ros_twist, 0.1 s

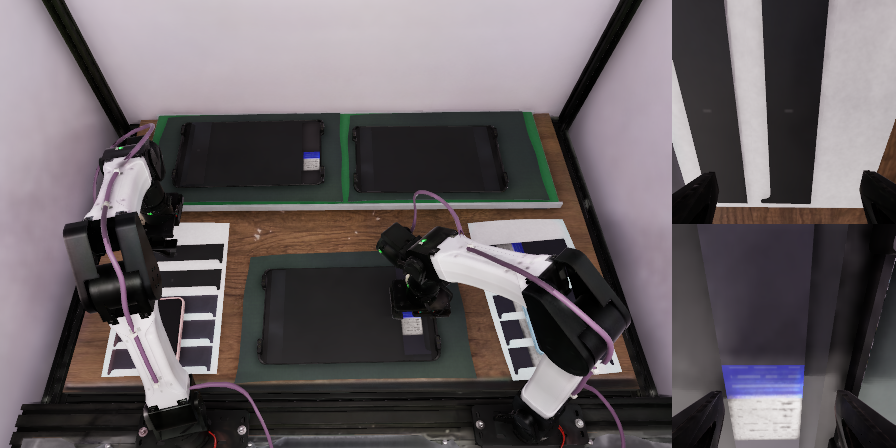R 211 -119 27, -3 -1 -100, 1 -100 1, 58. L 371 385 76, -1 0 -100, 100 3 -1, 73. Camera -161 38 953, 54 0 -84, -2 -100 -1

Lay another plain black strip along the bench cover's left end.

right_twist: {linear: {x: -0.008, y: -0.003, z: -0.020}, angular: {x: -0.01, y: -0.03, z: 0.01}}
right_gripper: {position: 0.017}
left_twist: {linear: {x: 0.000, y: 0.000, z: 0.000}, angular: {x: 0.00, y: 0.00, z: 0.00}}
left_gripper: {position: 0.073}
